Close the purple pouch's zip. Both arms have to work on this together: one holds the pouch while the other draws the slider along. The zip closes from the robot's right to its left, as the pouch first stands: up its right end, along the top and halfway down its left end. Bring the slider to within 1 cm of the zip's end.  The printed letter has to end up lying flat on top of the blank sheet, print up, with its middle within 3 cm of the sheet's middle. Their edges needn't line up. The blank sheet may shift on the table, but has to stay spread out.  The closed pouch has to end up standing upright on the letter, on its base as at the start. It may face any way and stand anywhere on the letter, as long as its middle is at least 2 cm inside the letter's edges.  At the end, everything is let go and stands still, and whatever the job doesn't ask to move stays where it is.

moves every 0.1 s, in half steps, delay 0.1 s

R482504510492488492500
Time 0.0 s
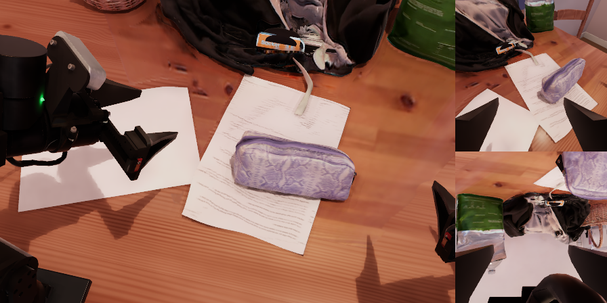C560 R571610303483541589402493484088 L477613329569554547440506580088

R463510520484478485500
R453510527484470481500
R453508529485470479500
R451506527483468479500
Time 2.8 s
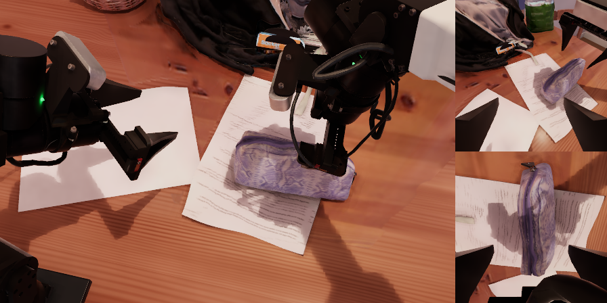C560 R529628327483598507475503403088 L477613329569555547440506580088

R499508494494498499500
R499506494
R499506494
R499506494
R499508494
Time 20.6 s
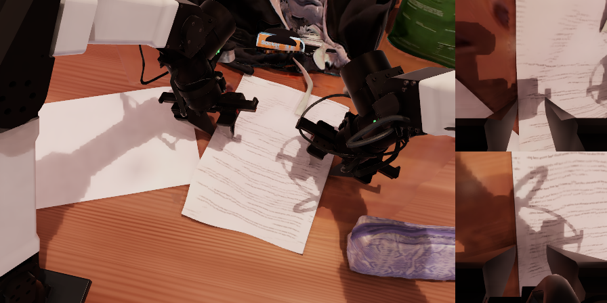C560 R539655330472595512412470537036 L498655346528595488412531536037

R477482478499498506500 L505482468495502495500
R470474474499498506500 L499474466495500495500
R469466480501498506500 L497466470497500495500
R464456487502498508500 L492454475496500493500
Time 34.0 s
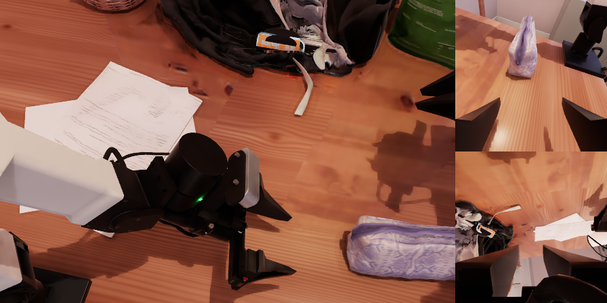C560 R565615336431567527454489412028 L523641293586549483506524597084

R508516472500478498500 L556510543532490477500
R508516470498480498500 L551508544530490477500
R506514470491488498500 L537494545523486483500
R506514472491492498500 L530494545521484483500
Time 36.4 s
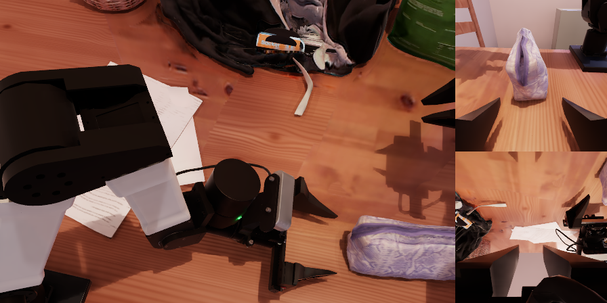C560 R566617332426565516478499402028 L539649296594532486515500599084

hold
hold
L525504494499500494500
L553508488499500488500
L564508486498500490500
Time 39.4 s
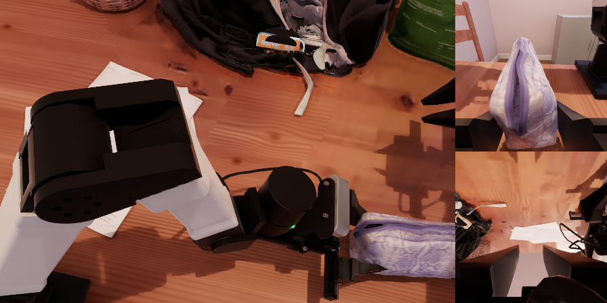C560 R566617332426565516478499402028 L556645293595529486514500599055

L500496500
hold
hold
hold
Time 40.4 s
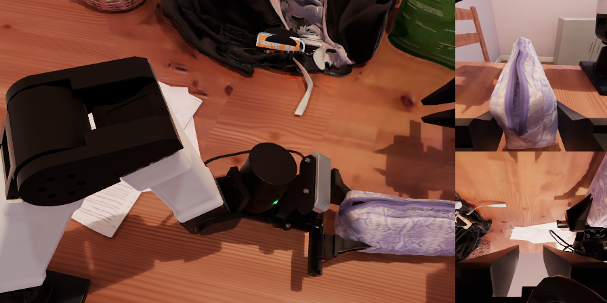C560 R566617332426565516478499402028 L551643301595527486514499599055

L463496537
L463498537
L456498540498506502490
L461498537498506502490
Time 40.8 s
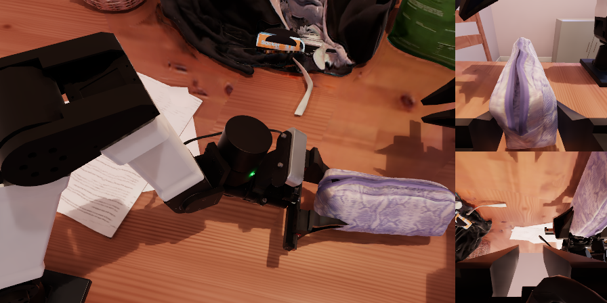C560 R566617332426565516478499402028 L543641309595526484517499599055

L461502537498506502490
L455504538498508502490
L463502535
L463504535498506502490
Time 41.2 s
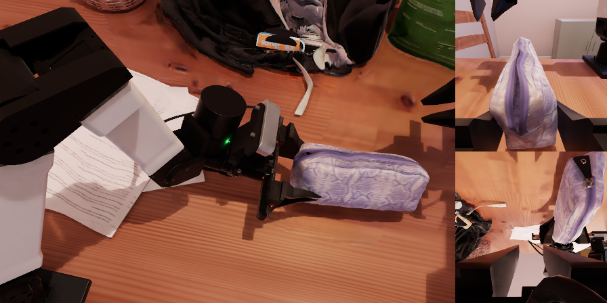C560 R566617332426565516478499402028 L535640319595527483518499598055

L456504540498508502490
L461506535
L462506533496506501490
L457506538496508501490
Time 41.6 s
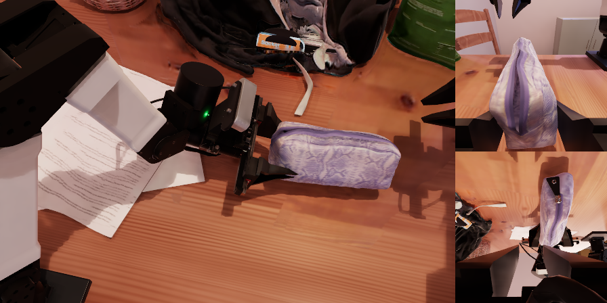C560 R566617332426565516478499402028 L528640327595527481520499598055

L461508535496506501490
R497528497500500502500 L465518526497506503490
R492558493501500504500 L466520524495508503490
R493560497503500505500 L468518523494506501490
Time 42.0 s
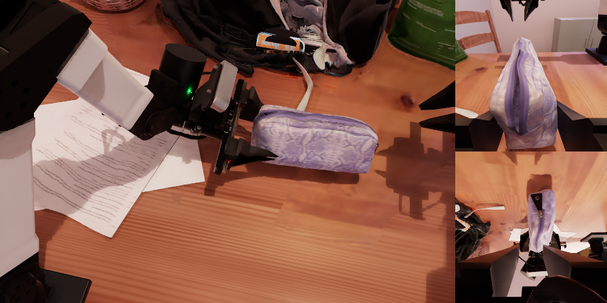C560 R566621331425565515478498402028 L521641335594527480522498598055

R490558502508500507500 L479528509494504501490
R486560503508500507500 L491540496494506501490
R489550505506500507500 L496536493496504501490
R485540507506502507500 L497526495
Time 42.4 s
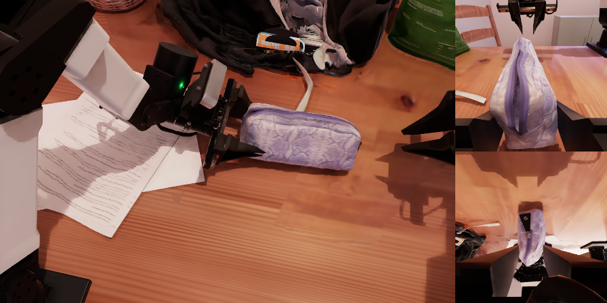C560 R564633330424563516478498402028 L518646339594528479522499597055

R481536506506502507500 L499520494
R479532509505500505500 L498522492
R487520507503500505500 L498516492
R487514507503500505500 L498510492
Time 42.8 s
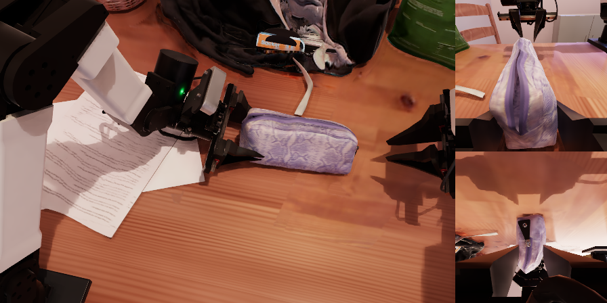C560 R561641330423561517478499402028 L518649339594527479523498597055

R487512505 L496510493494502501490
R485512505 L496510493494502501490
R487510505503502505500 L496510493494502501490
R489510505501502506500 L498508492494502501490
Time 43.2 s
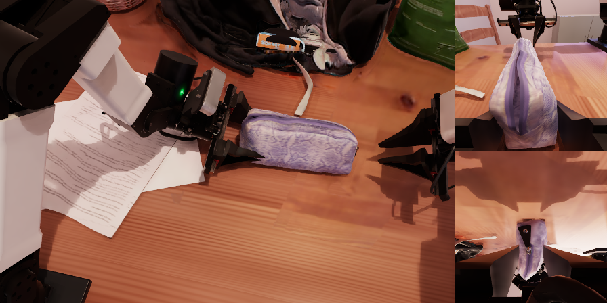C560 R559644331422560517478499402028 L518650339594526479523497597055

R489508505 L499508494495500503490
R489508505 L499506496
R491504504 L500506498
R495500503 L500504498
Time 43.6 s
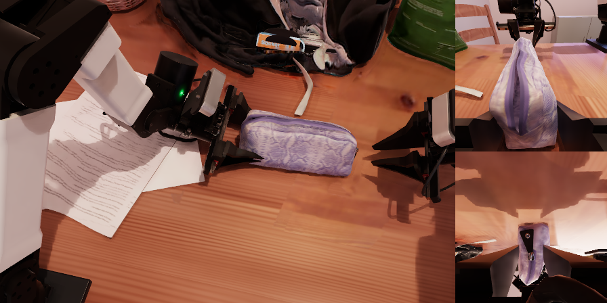C560 R558646331422560517477499403028 L518650338594526478523498597055

R496498501 L500504498
L500504498
R496498501
hold
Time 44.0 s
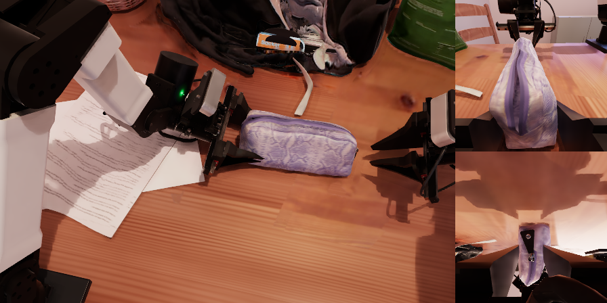C560 R557646332421559518477499403028 L518650338594526478523499597055

hold
hold
hold
R492502502
R486506503
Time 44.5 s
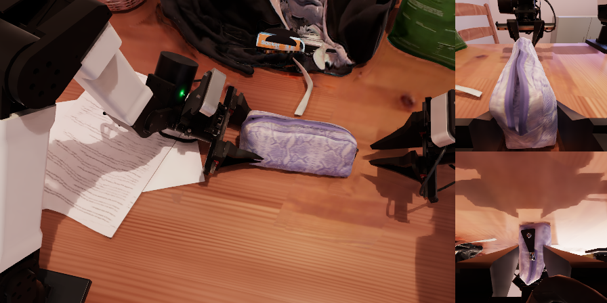C560 R557646332421558518477499403028 L518650338594526478524499597055

R485506505502500502500
R487504505
R487504505
R491502504
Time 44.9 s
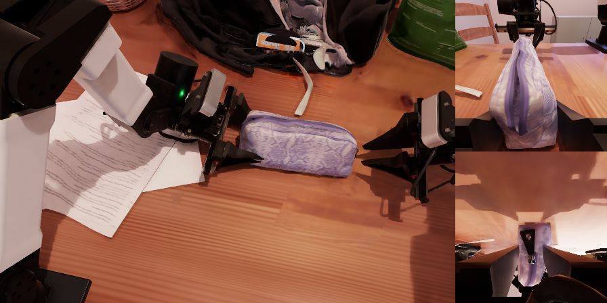C560 R554647332420558518477500403028 L518650338594526478524499597055

R491502504
R489502505
R493502504500500498495
R498502502500500498495
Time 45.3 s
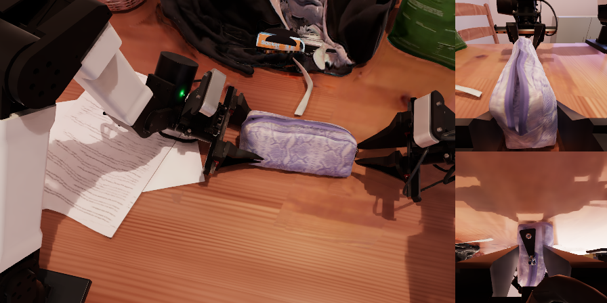C560 R552647333420557518478500403027 L518650338594526478524499597055

R502502502500500498492
R502502502500500498492
R502502502500500498492
R502500502500500498492
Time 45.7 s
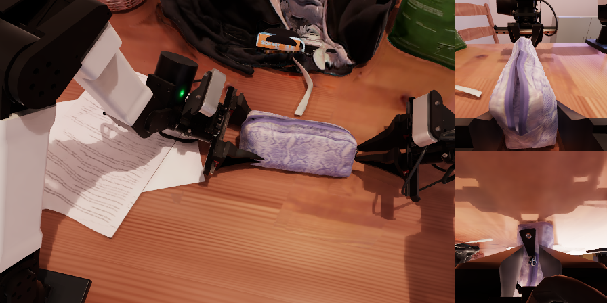C560 R551648333420557518478499403017 L518650338594526478524499597055

R502502500500500498493
R502502500500500498495
R502502502502500498495
R502502502502500498495
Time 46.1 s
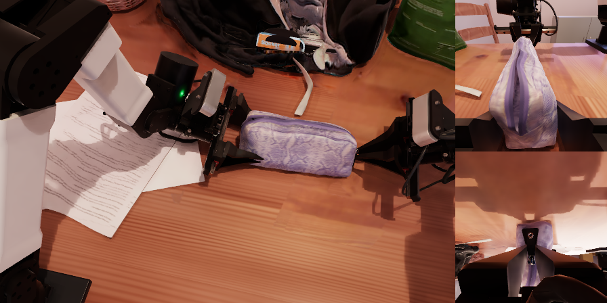C560 R551648333420557517478498403009 L518650338594526478523499597055

R502502502502500498495
R502502502502500498495
R502502502502500498506
hold
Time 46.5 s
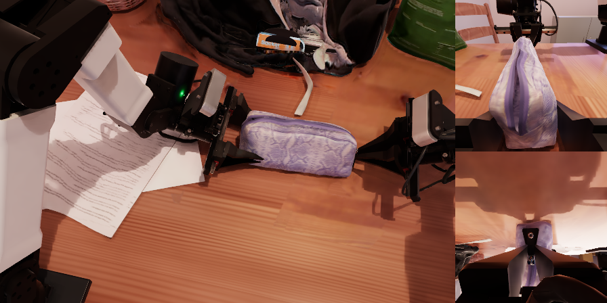C560 R551648332420558517478498403009 L518650338594526478523499597055

hold
hold
R502492502
R502482500499500496500
R500474500498500490500
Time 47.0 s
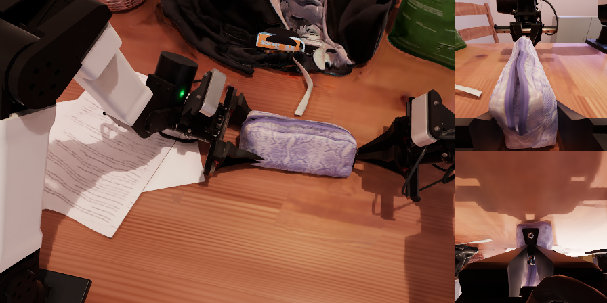C560 R552647332421559517478499402009 L518650338594527478523499597055

R496466501495500489500
R494466501495502487500
R494466501493502485500
R492466502492502483500
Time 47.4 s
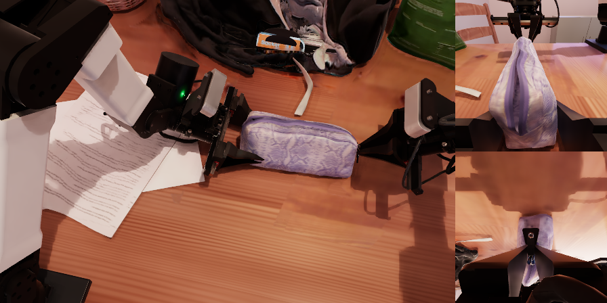C560 R552644333429569516479500402009 L518650338594526477524499597055

R490466500492502481500
R488468501491502479500
R486470501491502477500
R484472501491502477500
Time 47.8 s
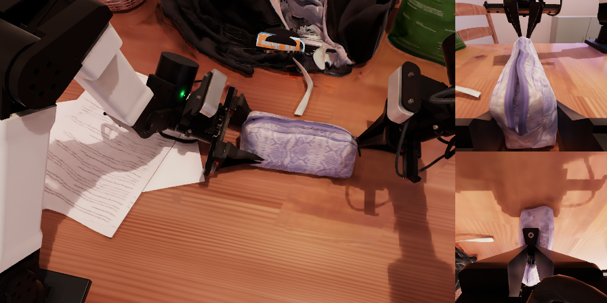C560 R550640333443581512479500402009 L518650338594526477524499597055

R482472504491502477500
R477472505493504479500
R475474506494504481500
R469474509495502485500
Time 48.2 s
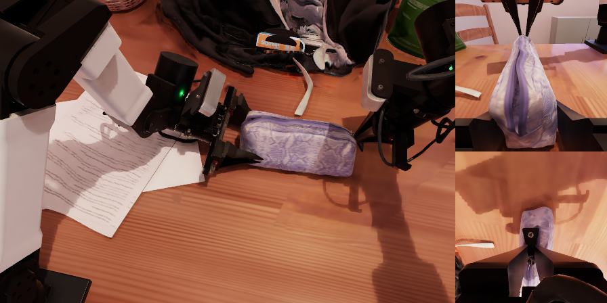C560 R549637334461592508479500402008 L518650338594526477524499597055

R463478508495502487500
R455478510496502493500
R449480511497502497500
R441482513
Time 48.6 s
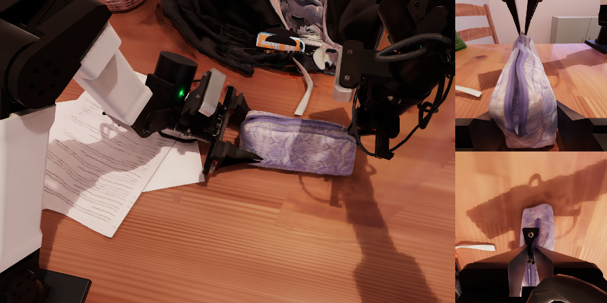C560 R546635335476597505478500402008 L518650338594526477524499597055

R435482512501500512500
R423484515502500518500
R413482515503498522500
R403482513502496526500 L505500497
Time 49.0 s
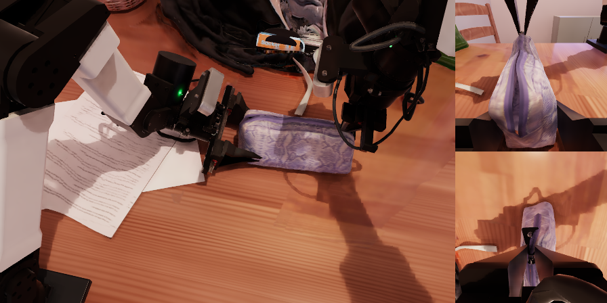C560 R544634337485599504476501403008 L517650339594527479522499597055

R394482513503496530500 L507498494
R392484511501496533500 L507496492
R399488508501496533500 L507494492501506496490
R416490502498496529500 L507494492501506496490
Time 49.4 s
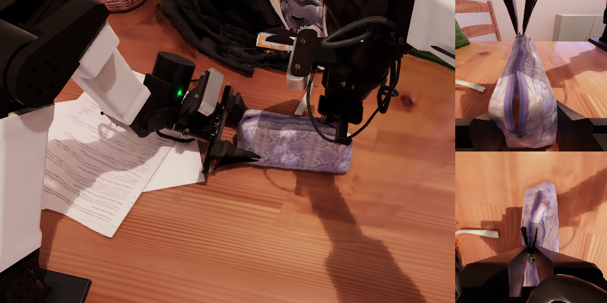C560 R536633339484599506477503403008 L517651339594528480521500598055

R434492500497498525500 L507494492501506496490
R442492498496498521500 L507494492499504496490
R448492497498498519500 L507494492
R451492499498498517506 L507492492501504496490
